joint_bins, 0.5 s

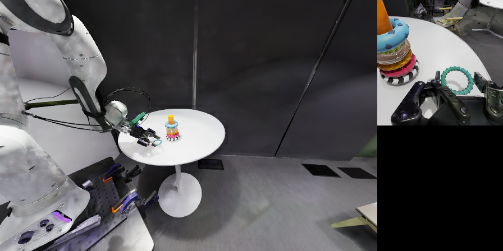R joints 8 16 23 -150 -92 117 -17, 433 52 73, 56 -66 -51, -76 -65 0, 65. Camera 192 -485 498, 61 63 -49, 72 -70 -1

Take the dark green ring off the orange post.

131 145 124 135 121 124 137 133
